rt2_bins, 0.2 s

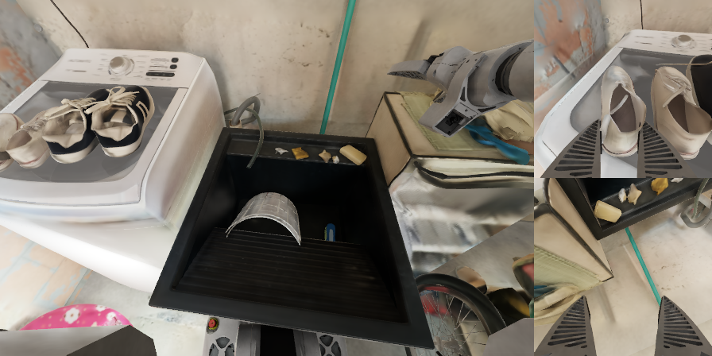R 528 -328 297, 86 -10 -49, 31 88 37, 119. L 431 709 174, 81 18 -56, 22 -98 0, 60. Base. Head 0 51. Camera 46 23 546, 64 -1 -77, -2 -100 -1

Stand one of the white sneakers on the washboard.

0 128 128 128 128 128 128 3 127 130 133 128 129 129 214 128 128 128 128 128
